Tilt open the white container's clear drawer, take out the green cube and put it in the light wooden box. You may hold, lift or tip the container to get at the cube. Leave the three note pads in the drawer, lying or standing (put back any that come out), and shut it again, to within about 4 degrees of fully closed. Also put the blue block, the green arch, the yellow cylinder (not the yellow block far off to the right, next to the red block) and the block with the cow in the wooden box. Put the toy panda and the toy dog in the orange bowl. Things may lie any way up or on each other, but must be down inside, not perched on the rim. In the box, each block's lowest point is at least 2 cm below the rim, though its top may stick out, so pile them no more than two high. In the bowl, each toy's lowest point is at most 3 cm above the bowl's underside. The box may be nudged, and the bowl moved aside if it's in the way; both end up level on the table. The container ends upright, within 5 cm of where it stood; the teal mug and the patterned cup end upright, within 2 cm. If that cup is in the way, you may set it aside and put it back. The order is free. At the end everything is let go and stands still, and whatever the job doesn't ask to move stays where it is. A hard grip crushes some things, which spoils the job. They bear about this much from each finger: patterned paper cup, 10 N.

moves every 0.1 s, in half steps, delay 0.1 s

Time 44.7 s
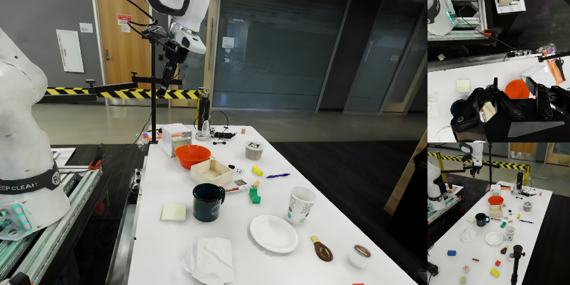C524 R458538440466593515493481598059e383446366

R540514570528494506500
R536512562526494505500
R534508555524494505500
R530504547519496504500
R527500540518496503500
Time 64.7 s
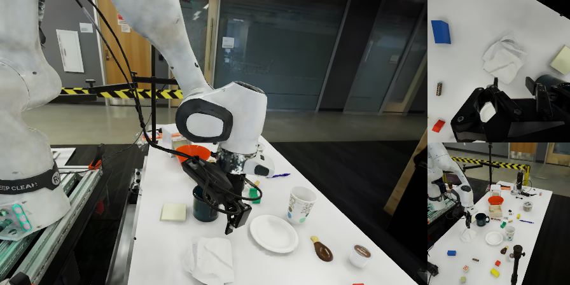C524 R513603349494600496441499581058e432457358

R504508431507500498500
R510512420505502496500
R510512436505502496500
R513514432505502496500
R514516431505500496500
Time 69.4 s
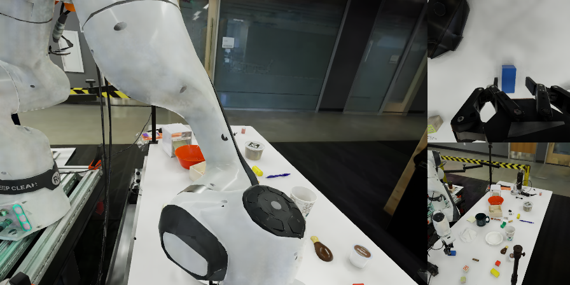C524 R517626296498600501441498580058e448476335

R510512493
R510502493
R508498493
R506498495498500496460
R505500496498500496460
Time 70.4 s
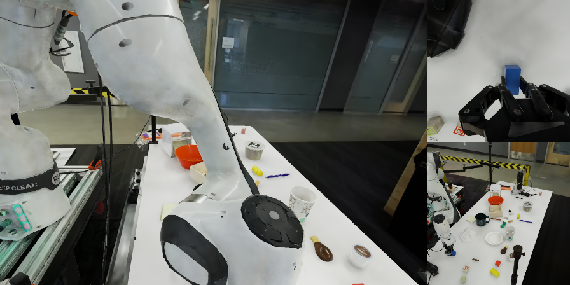C524 R519628295500600500441500580030e449478333

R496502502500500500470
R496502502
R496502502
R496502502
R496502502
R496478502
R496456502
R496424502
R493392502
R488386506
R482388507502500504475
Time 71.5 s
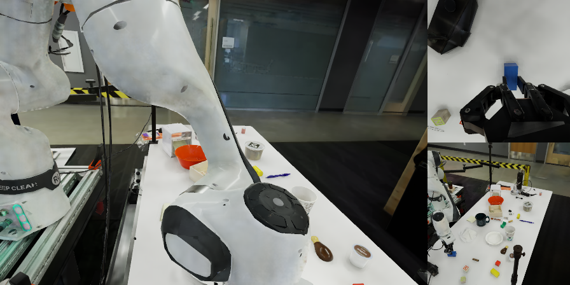C524 R521620294502600500441502580017e447474335

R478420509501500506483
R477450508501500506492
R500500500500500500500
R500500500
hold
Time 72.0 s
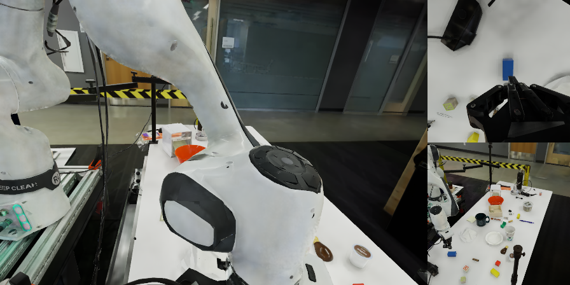C524 R521612294503600500441502580000e442469337

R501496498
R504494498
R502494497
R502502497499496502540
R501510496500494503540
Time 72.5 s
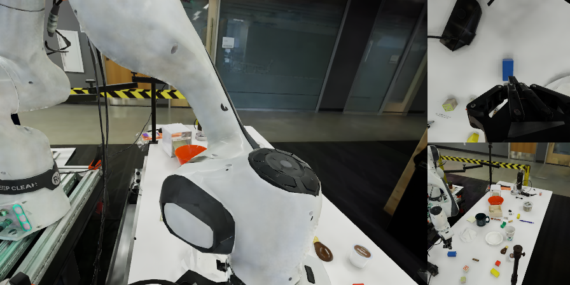C524 R521612295503600500440502580002e443469337

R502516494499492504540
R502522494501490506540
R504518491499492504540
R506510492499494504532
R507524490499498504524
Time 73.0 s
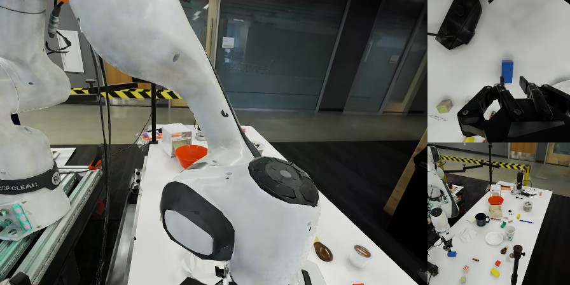C524 R520615295501600501437500578043e444471336

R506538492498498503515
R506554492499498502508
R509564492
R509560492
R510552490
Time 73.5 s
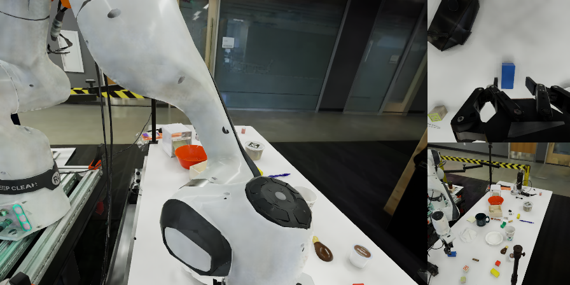C524 R519624295501600501437500578059e447475334

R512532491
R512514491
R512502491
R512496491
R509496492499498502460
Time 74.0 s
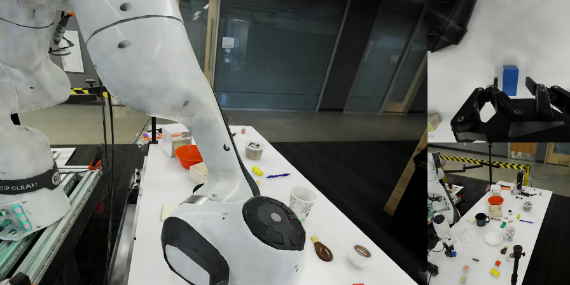C524 R520628295501600501437500578059e449479332

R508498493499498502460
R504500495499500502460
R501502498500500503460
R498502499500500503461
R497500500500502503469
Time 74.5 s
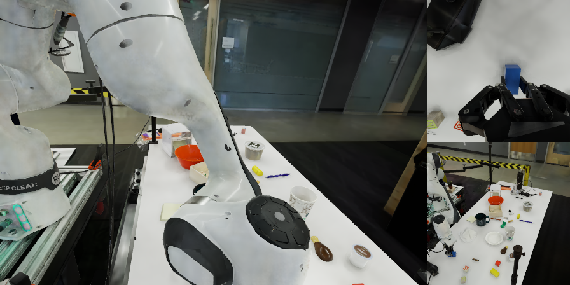C524 R521628294501600500436501577030e450479332

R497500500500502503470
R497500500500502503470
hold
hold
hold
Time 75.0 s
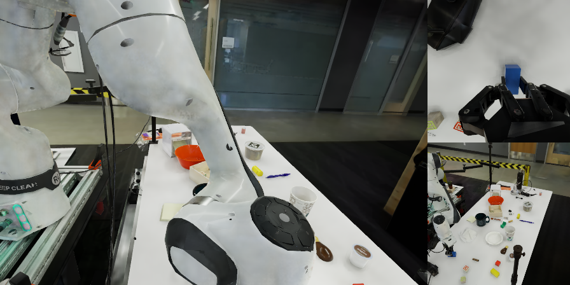C524 R521628294500600500436500577030e450479332

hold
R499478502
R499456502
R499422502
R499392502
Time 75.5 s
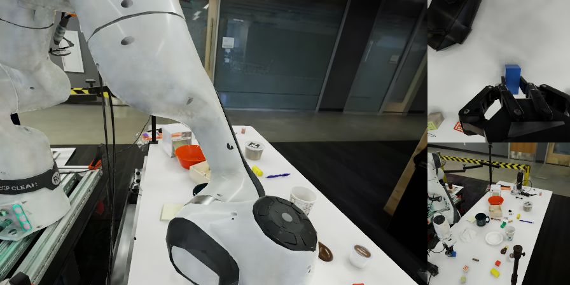C524 R521626294499600501436499577030e449477333

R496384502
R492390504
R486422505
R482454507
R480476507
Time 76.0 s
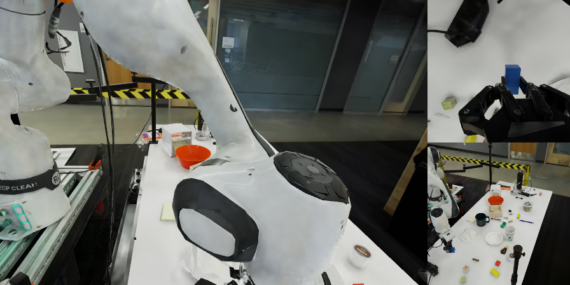C524 R523611293499600500436499577030e444471335

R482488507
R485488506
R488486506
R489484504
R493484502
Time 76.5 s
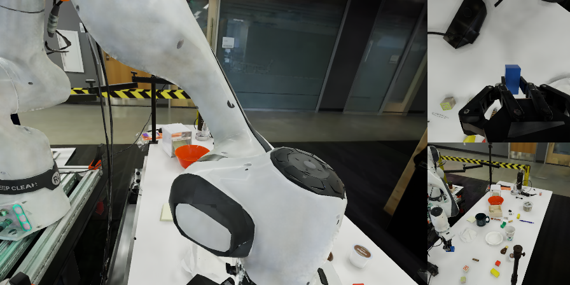C524 R521610293499600501437499577030e443470336

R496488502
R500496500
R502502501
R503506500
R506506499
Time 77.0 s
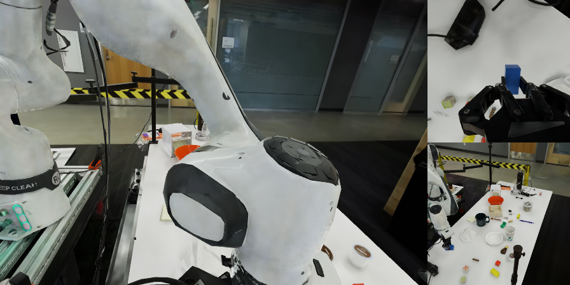C524 R520608294499600500437499577030e441468337

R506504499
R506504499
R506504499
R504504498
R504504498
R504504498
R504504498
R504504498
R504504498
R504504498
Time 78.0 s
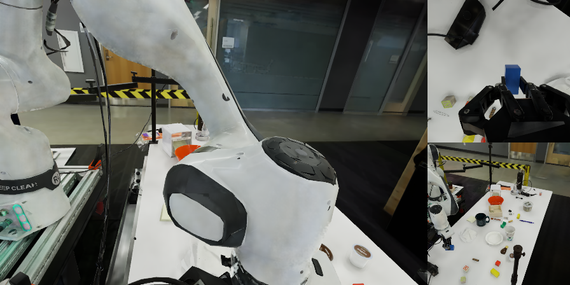C524 R520609294500600500436500577030e441468337

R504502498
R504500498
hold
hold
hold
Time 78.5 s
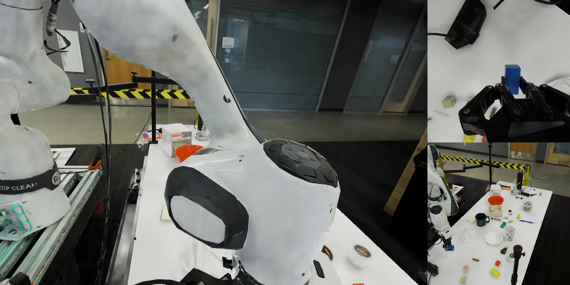C524 R521609294500600500436500577030e442468337

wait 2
R498488526
R497474550
R496464576
R490454594
R481448603
R474448605
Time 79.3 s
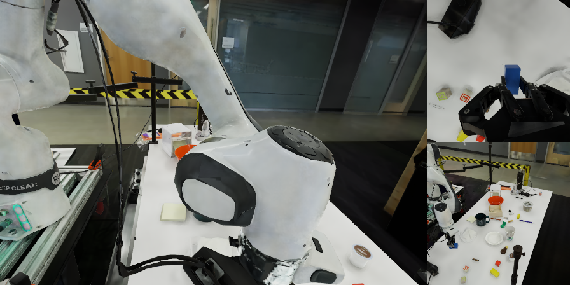C524 R524607303500600500435500576030e441467340

R470452607500500500490
R467458605
R468468576
R470474575
R473478577
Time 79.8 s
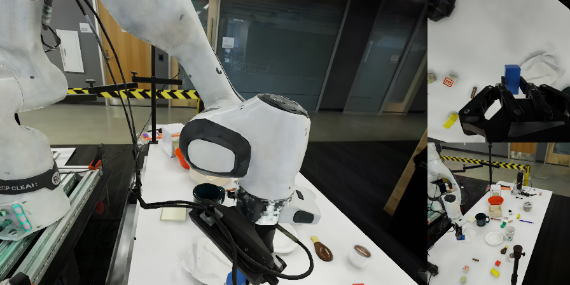C524 R523601321500600501435500576030e437461348

R473480590
R478482571
R478484573
R478484576
R477486588498500499490
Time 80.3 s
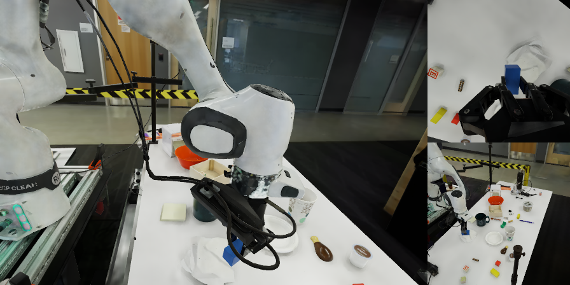C524 R522601336499600501435499576030e435459352

R479486569
R479486572
R480486575
R480486585
R481486566
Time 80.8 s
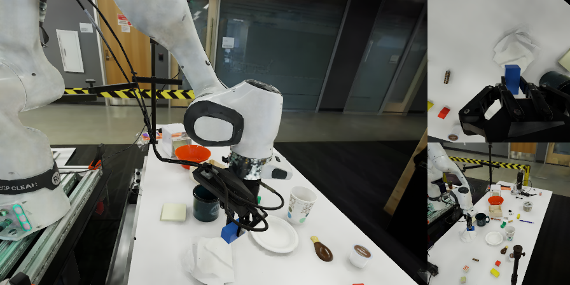C524 R522601351499600501434499575030e434458356

R480486570
R479486572
R480486585
R480486565
R480486567497500498490
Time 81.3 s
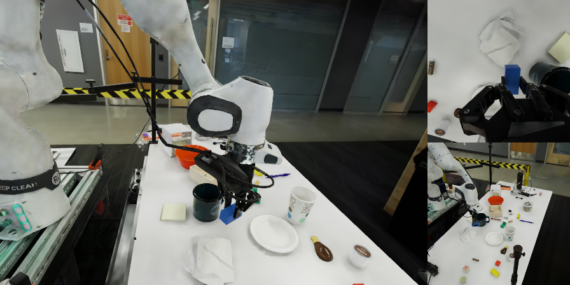C524 R521601366499600501434499575030e434458361

R480486570
R482488581
R484488562
R484488565
R486488569
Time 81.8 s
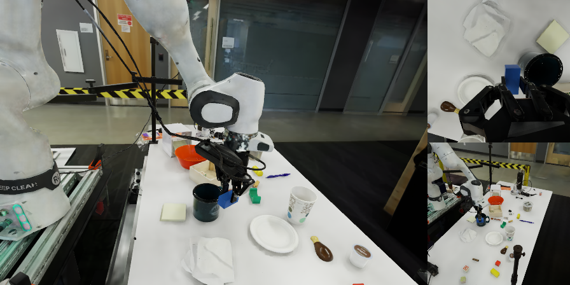C524 R520600378499600500433499574030e434458364

R488488580500500497490
R488488563
R491490566
R493492570
R495492584
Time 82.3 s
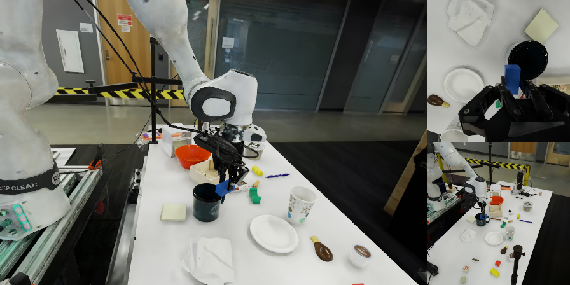C524 R519600393500600501433499574030e433458368

R497494565
R496498569
R496502572
R496502582496500502490
R495502564
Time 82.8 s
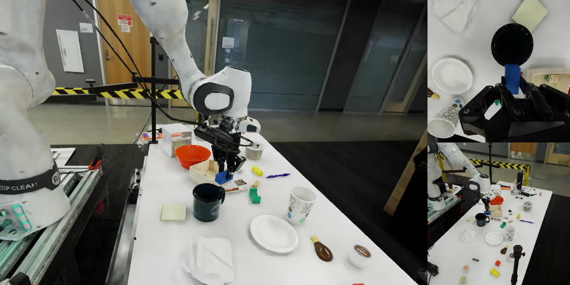C524 R518599407501600501432500574030e434459372

R494504568
R495506571
R496508582
R495508564
R496514566
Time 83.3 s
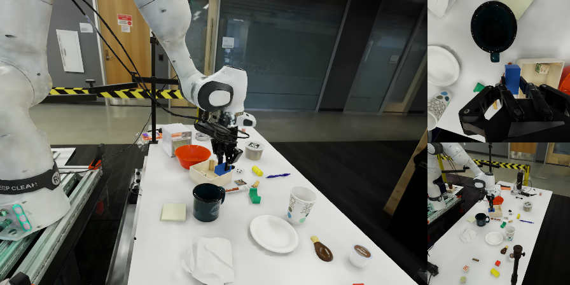C524 R518600422501600501432500573030e437461377

R496518569
R496522579498500503490
R496518562
R496530562
R498540560
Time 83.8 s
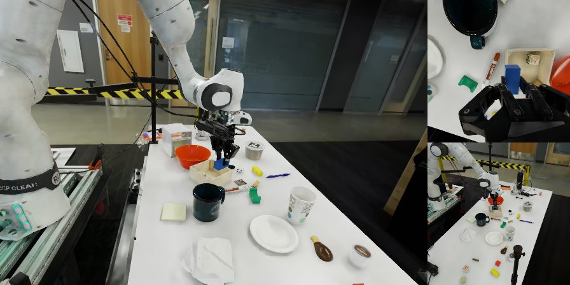C524 R517603435501600501431500572030e441466382

R499544559
R499562549
R501576536
R504582518
R508586509
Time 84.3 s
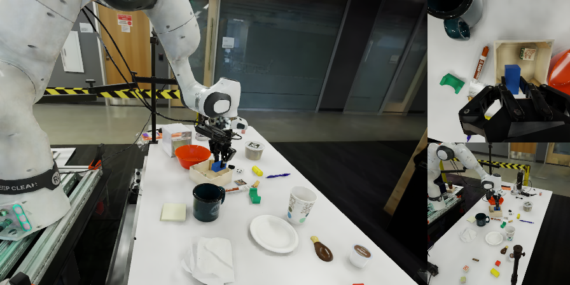C524 R516614443499600500431499572030e446472387

R510572503
R509556502
R508532503
R506512505
R505500506
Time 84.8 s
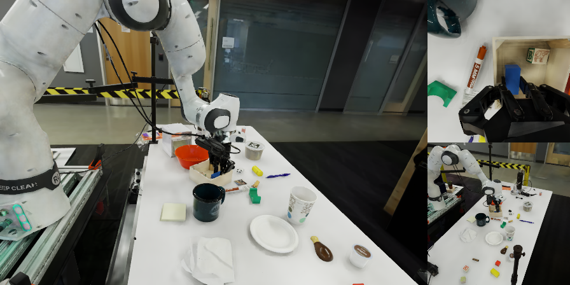C524 R517625443499600500431499572030e451479390

R504496505
R502496501500502497514
R500496500498502499513
R500498500498502499513
R500498500498500499507
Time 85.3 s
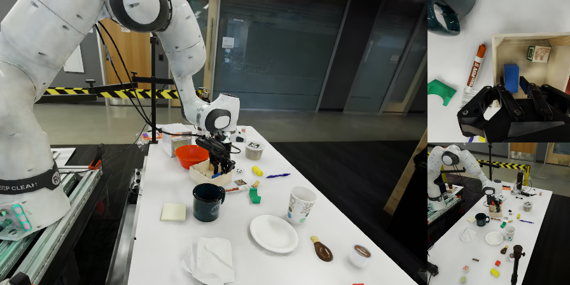C524 R517625444500600500432500573043e451480390

hold
hold
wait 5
R498470499
R498440499
R511406488500490500516
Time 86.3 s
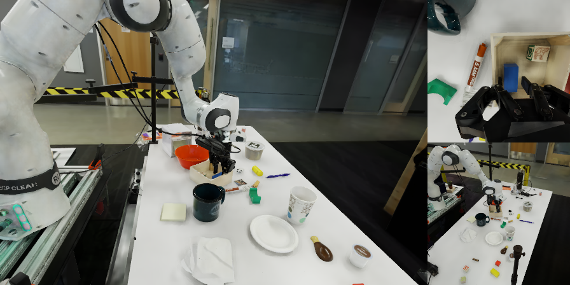C524 R518624444501600500431501573042e451479389

R519378474500478503516
R533386459499464504514
R542402447501454506505
R549434444501450506500
R549458447502446507500
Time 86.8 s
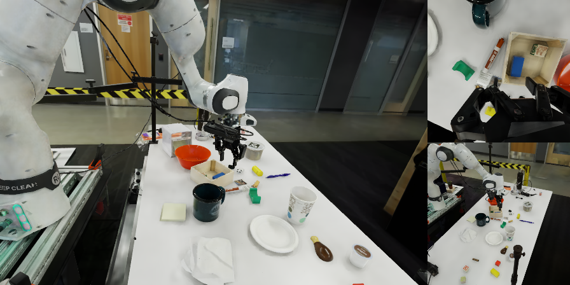C524 R527604438503600499419503558059e447472383

R551478451501446508500
R553488455501444508500
R559500461502444507500
R563514462502442507500
R565530463502442507500
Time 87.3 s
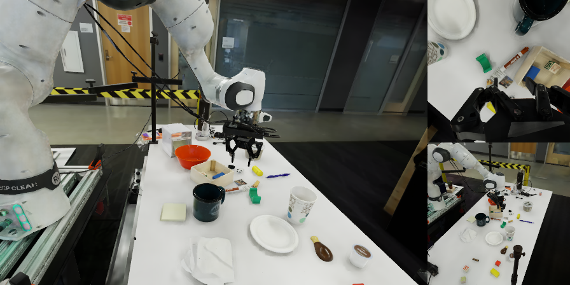C524 R538600427503600498404503529059e450472377

R563538465502446507500
R548534479505460506500
R542534484505464506500
R536530489504468505500
R532526491504470505500
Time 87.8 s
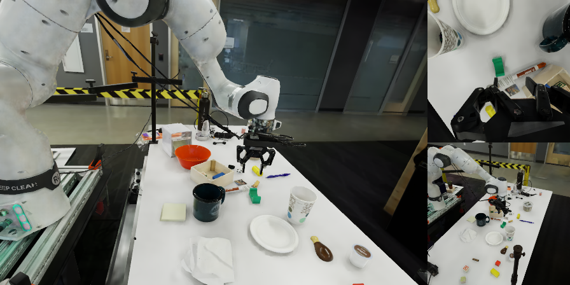C524 R547605420502600498400502504059e455478374

R528524493504474505500
R524520495504478505500
R520518497504482505500
R517516498504484505500
R514516498505484506500
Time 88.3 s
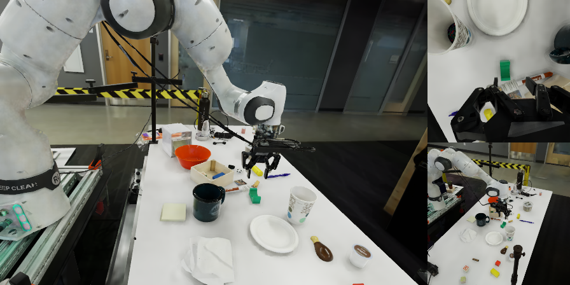C524 R552608418502600498400502493059e459483373

R514516498505484506500
R515516496504484505500
R511514498504488505500
R506512502505492504500
R502508507505494504500
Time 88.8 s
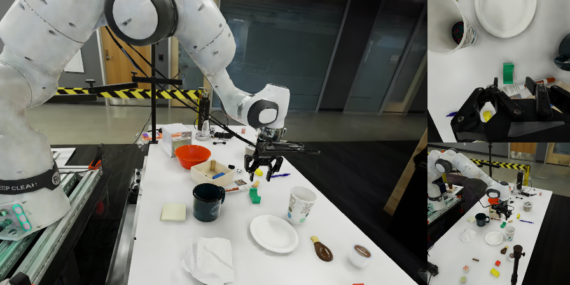C524 R554610416502600498401502488059e460485372

R501506506505494504500
R500504507505494504500
R501504506505494504500
R502506504505496504500
R500504503
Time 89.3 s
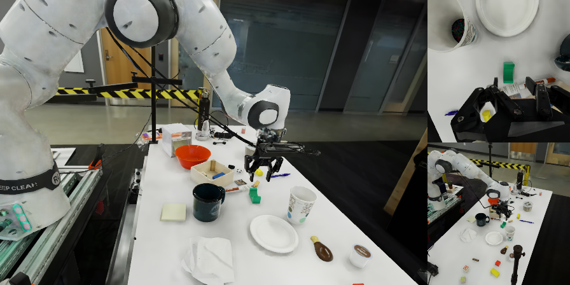C524 R554610417501600499401501486059e461485372

hold
hold
hold
hold
hold
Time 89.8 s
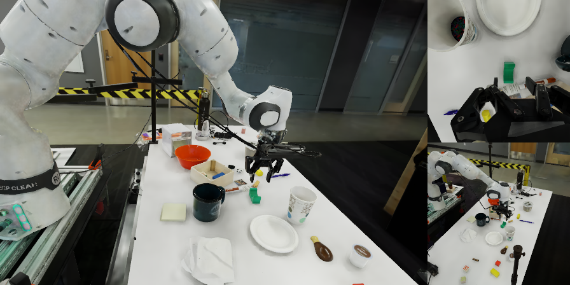C524 R554611417500600500401500485059e462487371

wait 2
R497522498
R496546495499502502500
R496568495
R502582494500504500500
R510580497
R514576501499502494500
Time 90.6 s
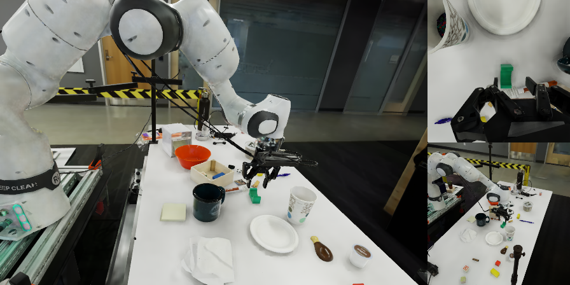C524 R552619416497600500401497486059e463490371

R516560502499502492500
R518550503499500492500
R517530500498500493500
R518516499496502492500
R517506498496500492500
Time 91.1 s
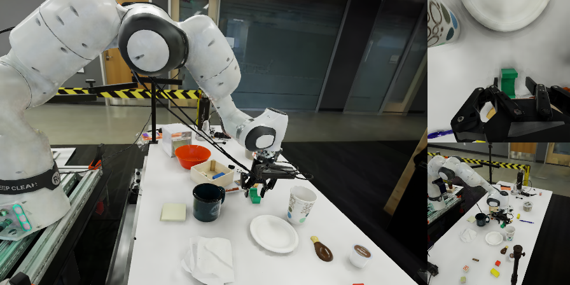C524 R551629416496600502401497486059e466496371

R514504498496500492500
R514504498496500492460
R512504497496500492460
R510504497496502495460
R506504499498502496460
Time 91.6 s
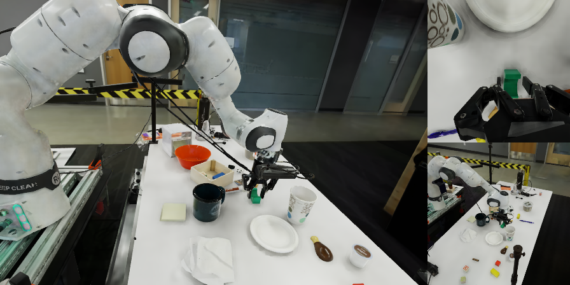C524 R553629416499600500401499486038e466497372

R503502500500502497461
R500502500500502500470
R498502499500502500470
R498502499500500500470
hold
